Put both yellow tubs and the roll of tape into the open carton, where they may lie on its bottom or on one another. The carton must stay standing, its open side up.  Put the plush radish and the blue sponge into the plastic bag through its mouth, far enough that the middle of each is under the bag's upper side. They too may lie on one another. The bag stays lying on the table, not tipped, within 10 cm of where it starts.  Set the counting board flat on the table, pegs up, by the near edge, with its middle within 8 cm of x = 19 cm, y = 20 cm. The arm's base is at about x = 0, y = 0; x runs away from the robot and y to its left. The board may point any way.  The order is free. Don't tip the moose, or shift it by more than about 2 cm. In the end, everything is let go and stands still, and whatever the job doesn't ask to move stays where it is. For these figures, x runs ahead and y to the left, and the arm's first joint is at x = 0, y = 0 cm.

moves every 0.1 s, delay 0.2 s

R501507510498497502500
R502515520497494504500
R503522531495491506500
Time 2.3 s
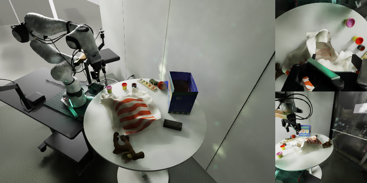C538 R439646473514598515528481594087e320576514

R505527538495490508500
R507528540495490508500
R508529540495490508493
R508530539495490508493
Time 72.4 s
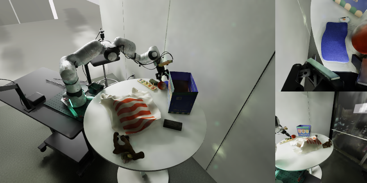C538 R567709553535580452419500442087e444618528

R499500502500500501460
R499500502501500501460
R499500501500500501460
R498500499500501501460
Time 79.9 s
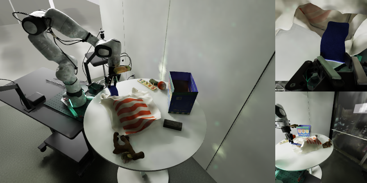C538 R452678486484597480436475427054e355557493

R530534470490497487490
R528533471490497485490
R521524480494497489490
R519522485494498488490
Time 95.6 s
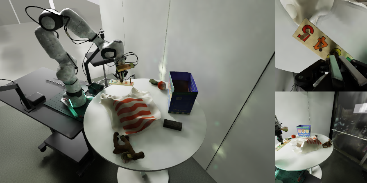C538 R462688522499600497415498448008e367555498

R466512487503483499492
R475509492503487498492
R479513494503486498492
R483515495504485498492
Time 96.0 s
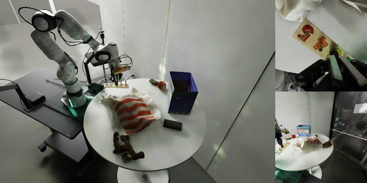C538 R451692517499600497424497436008e359556495

R488514497503487499492
R493516499503488499492
R499516501503489499492
R502513503503490499492
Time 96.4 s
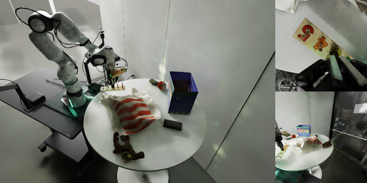C538 R446697515499600498431498428008e357557494

R504514503502493500492
R506514504502496500492
R507513504501497500492
R508513504
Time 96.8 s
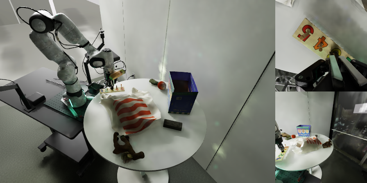C538 R444700514500600499436499424008e359556494

R508510504
R508510504
R508510504
R508509504
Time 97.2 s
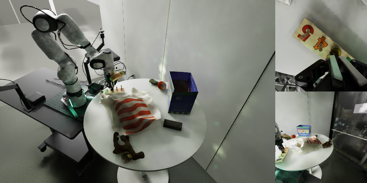C538 R444704515499600499436499423008e364556495

R508507503
R508504503
R508502503
R508501503
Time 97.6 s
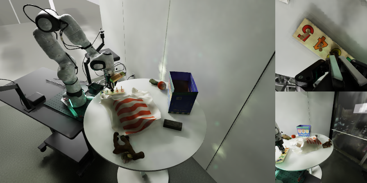C538 R444706515499600499436498423008e367555495

R508501503501498499525
R507501503501498499525
R506500503501499500525
R504500502501500500516
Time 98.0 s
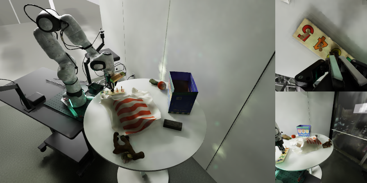C538 R445706515500600499437499422018e368555495

R502500501501500501507
hold
hold
hold
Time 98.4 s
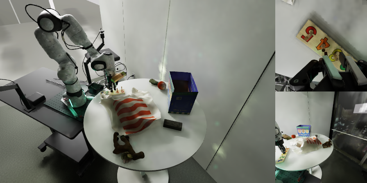C538 R447706515500600500438500422034e369555495

hold
hold
hold
hold
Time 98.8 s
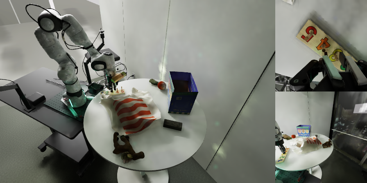C538 R447706515500600500437500422034e369555495

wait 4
R499485500
R499471500
R502452501498501498500
R505438503497501495500
R516444509495502493500
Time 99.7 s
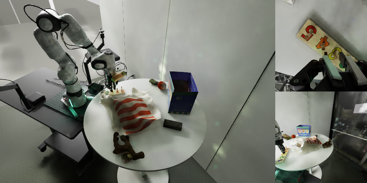C538 R447701516498600500437499422034e363556494

R525455514492503491500
R531469517490504491500
R525483512491504494500
R530492512492504495508
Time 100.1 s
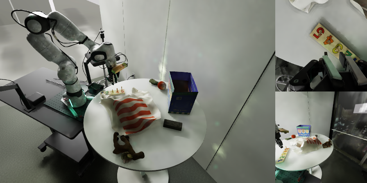C538 R453685522507600496437501422034e352558494

R536496513492504496508
R543498517492504495506
R538501516493504496500
R541503519494504496507
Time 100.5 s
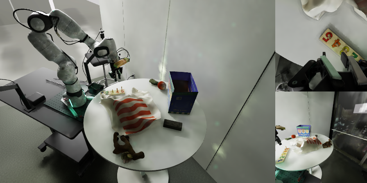C538 R460682525512599490436500423042e355557497

R544505521494503495507
R549505524494503494505
R541506521496503495500
R542508524497503494506
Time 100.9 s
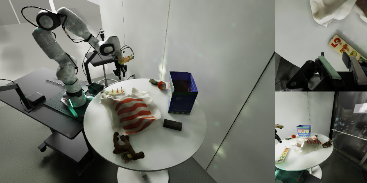C538 R471681531515597483435497424049e367556501

R545509525497503494506
R549508528496503493505
R541508525497503494500
R541510526497503495507
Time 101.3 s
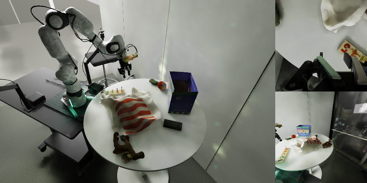C538 R480681536520596479434497425055e377556503

R542511526496503495507
R546511528495503494506
R539510524496503495500
R540512525497503495506
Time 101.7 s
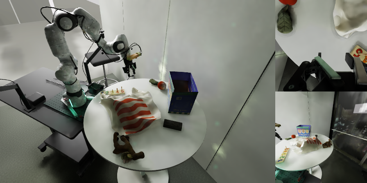C538 R491683543525594475433497426062e389558505

R541513526496503494506
R545513530495503493506
R537512527496503494500
R539514527496503494506
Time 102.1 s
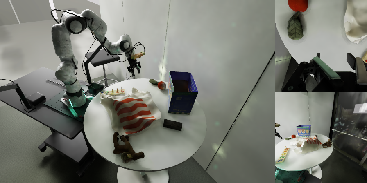C538 R501685548529591470432497427068e401561506

R542516526496503493506
R546516527495503492506
R539516524496502493500
R537516523497502493500
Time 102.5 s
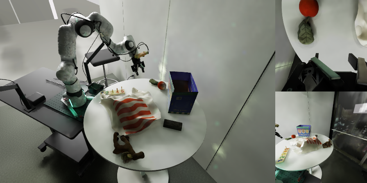C538 R512687555533587464431497428074e412568510

R534515520497502493500
R532513518497502493500
R528511516498502494500
R524510515498502495500
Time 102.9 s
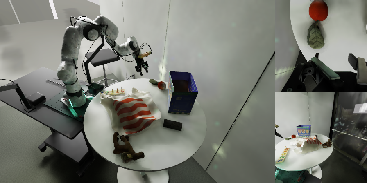C538 R520691559537584461430497429074e420573513

R518508512499502495500
R516507511499501496500
R515507511499501496500
R515506510499501495500
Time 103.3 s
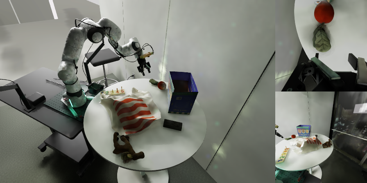C538 R524692560537583459429497429074e423577515

R515507510499501495500
R515507510499501495500
R513507510500501496500
R511506509500501496500
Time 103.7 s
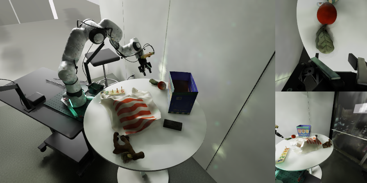C538 R526693561539582458429497429074e425578517

R508505508500501496500
R507504507500501497500
R506503507501501497500
R505503506501501497500
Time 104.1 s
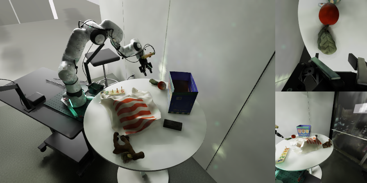C538 R527694562539582457429497430074e426580517

R504503505
R502503504
R501502503
hold
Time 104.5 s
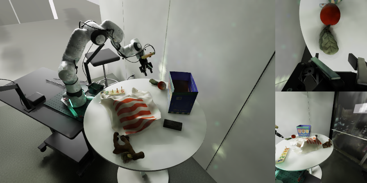C538 R529694563540581457428499430074e427581518

hold
hold
hold
hold
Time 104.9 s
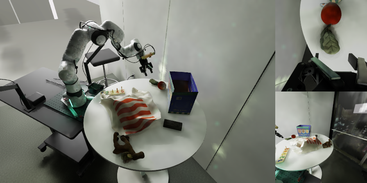C538 R529695564541581458428500430074e428582518

hold
R503507496
R507515492
R511523487
R514527486
R513524490
R513521494
R512518496
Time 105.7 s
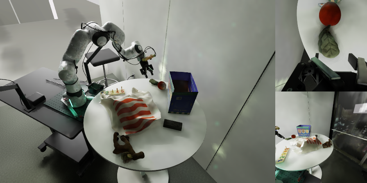C538 R531700559540580456428498431074e429584518

R511515497
R509512499
R508511499
R508510499
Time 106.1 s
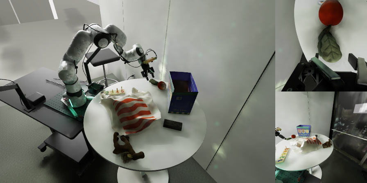C538 R533704557540580455428498431074e432586518

R508510499
R508510499
R508510499
R508510499
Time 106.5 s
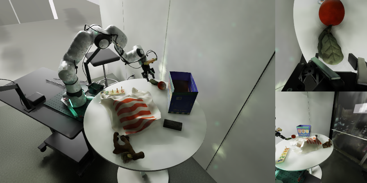C538 R534707556540580455428498431074e433588518

R507508500503498499500
R505507500503498499500
R504505501
R503504501
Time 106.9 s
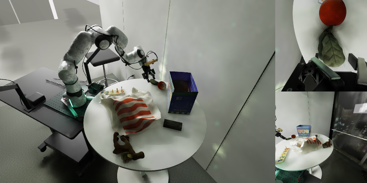C538 R535708556541580456428498431074e434588518

R503503501
R503503501
R502503500502500500460
R500503500501500501460
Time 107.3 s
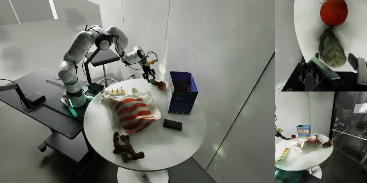C538 R536708556541580457429499430074e434589518

R499502500500500501460
R499501501500500500460
R499501501500500500460
R499501501500500500460
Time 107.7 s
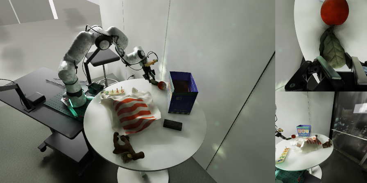C538 R536709556541581458429500430055e434589518

R499500501500500500460
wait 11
R499486499500500501490
R499472499501501502490
R487454492505502507490
R474438485508503512490
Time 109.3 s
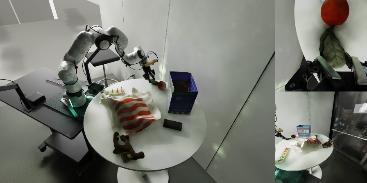C538 R536708556541581458428501430055e433587517

R457433474509504515490
R443435464509504516490
R450455468505502512490
R450466470502501510490
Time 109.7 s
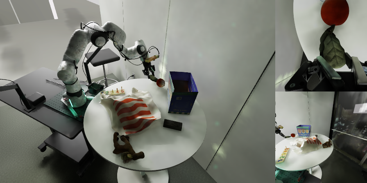C538 R531693554530590467425500434055e427579512

R450475474502500510490
R447477475503500511490
R457479478502500509490
R457476476502500508490
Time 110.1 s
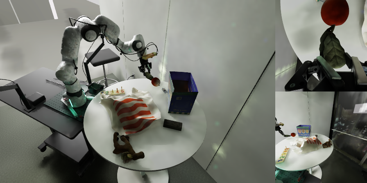C538 R519685548520593471423497436055e416569506

R455475475502500508490
R451474474503500509490
R458477477502500507490
R456477475502500508490
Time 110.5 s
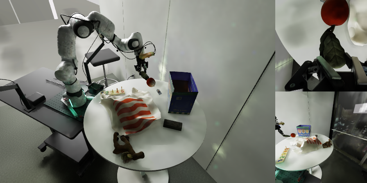C538 R509680543513596475422495438055e407564504

R453477475502500509490
R448477473503500510490
R457479477502499508490
R456479476502500508490
